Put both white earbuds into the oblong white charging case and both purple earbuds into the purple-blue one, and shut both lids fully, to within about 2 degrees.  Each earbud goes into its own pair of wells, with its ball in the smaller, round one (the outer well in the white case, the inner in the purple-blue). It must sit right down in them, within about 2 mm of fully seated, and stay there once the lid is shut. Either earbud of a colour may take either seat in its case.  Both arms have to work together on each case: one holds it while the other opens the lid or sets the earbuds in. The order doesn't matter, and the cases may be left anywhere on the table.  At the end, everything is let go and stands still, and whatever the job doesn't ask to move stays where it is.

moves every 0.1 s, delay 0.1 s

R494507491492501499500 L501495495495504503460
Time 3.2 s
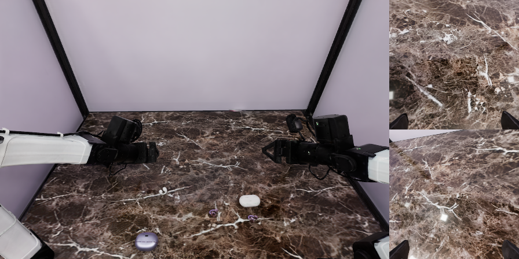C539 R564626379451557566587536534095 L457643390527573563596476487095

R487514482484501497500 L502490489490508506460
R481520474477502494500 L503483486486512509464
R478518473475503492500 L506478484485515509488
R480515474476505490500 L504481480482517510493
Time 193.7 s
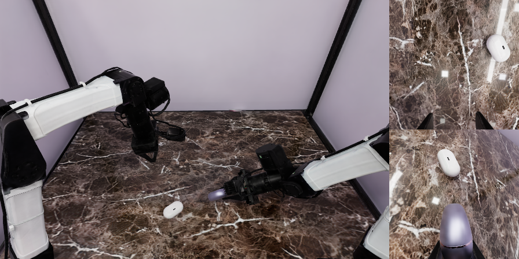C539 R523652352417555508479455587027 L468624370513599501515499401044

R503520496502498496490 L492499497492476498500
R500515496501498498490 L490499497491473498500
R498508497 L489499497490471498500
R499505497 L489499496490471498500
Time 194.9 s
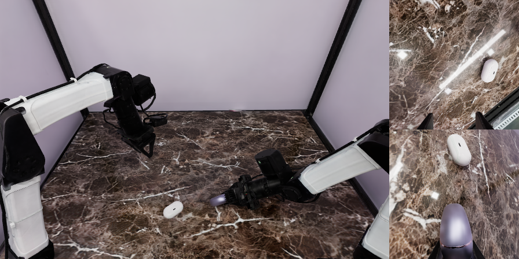C539 R523656352417556508476452584027 L462623371520598492579479442044

R502505497 L494501492493486500500
R502505497 L496500492495493500500
R502505497 L496501493496496500500
R502505497 L496500493497498500500
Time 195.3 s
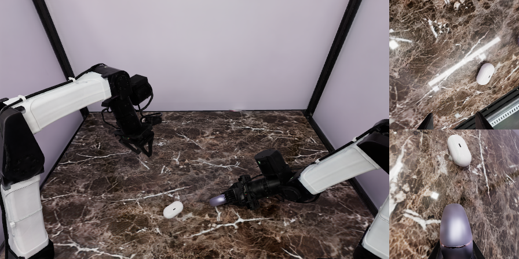C539 R523656352417556508476452584027 L461623371521597490584477452044

R502505497 L496500494498498500500
R502504497 L496500495
R502504497 L497499497
R502504497 L498500499
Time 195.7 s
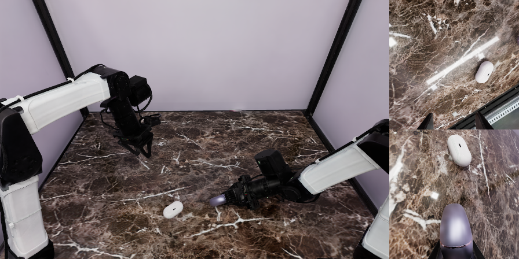C539 R523656352417556508476452584027 L461623370521597489585476453044

R502504497
R502504498
R502503498
R502503498
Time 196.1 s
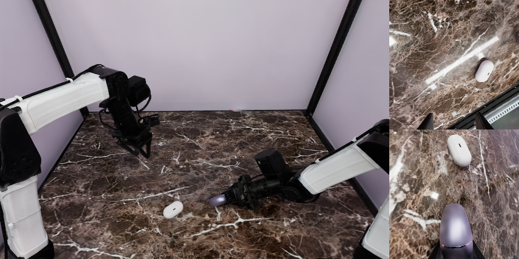C539 R523656352417556508476452584027 L460623369521597489585476454044

R501503498
R501503498
R502503498
R501503498
R501503498
R501503498
R501503498
R501503498
R501503498499500498535
R501503498499500498535
R501502499499500499532
R498495503
R499496502
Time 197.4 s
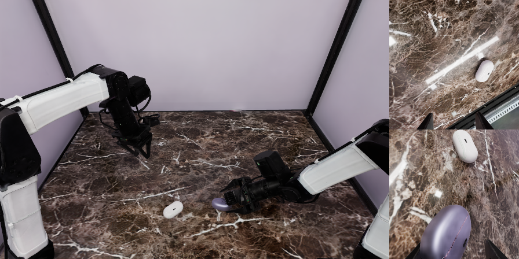C539 R524658351419558507475455586060 L460623369521597489585476454044

R499495502
R499496502
R499496502
R499496502
R504490502
R509484501
R515475500
R518464502503500502500
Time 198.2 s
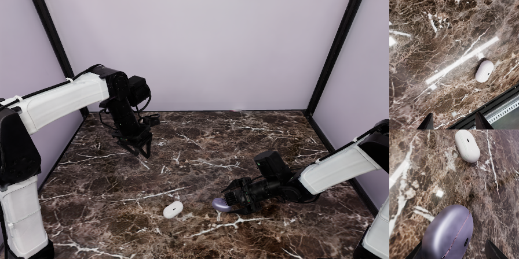C539 R526658348421561504473459587060 L460623369521597489585476454044

R515448507505501504500
R507430513508500508500
R498435517510500510500
R491445520511499512500
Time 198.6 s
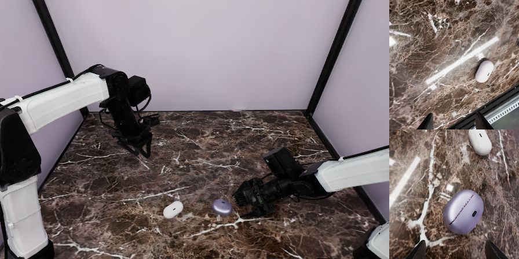C539 R533651345425566502471465589061 L460623369521597489585476454044

R488459520511499512500
R488465520510499512500
R485462523512500513500
R484461524513500514500
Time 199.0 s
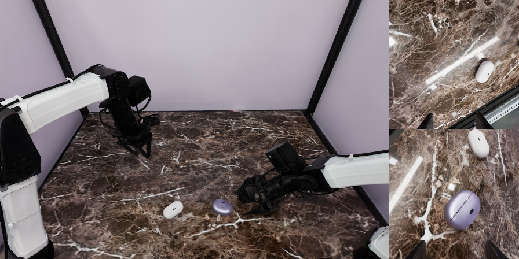C539 R534650344426568500470467590061 L460623369521597489585476454044

R484462523513500514500
R486466520512500512500
R488475516510499510500
R491484511508499507500
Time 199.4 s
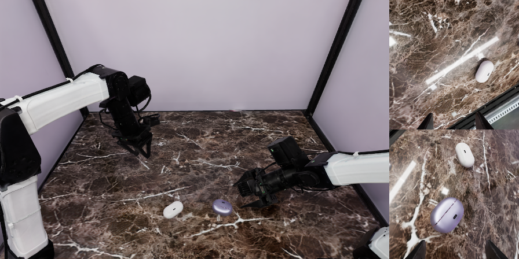C539 R531643348421561504473459587061 L460623369521597489585476454044

R494492507505500504500
R497497504503500502500
R499500502
R501502501
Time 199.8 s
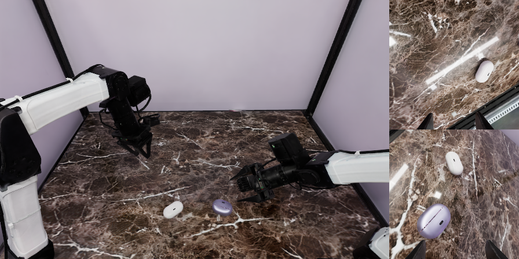C539 R530640350418557506474454585061 L460623369521597489585476454044

R501503500
R501504499
R501504499
R502504499
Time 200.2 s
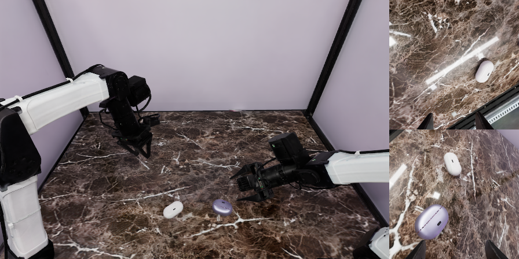C539 R530640350418557507475453585061 L460623369521597489585476454044

R502504499
R502504499
R501504499
R501503499
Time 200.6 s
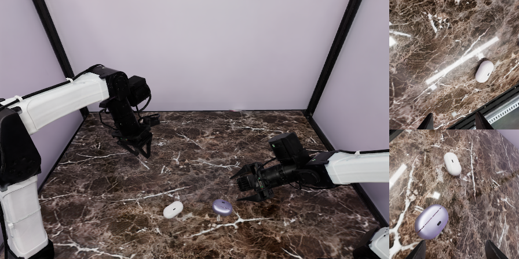C539 R530640350418557507475453585061 L460623369521597489585476454044

R501503499
R501503499
R501502499
R501502499
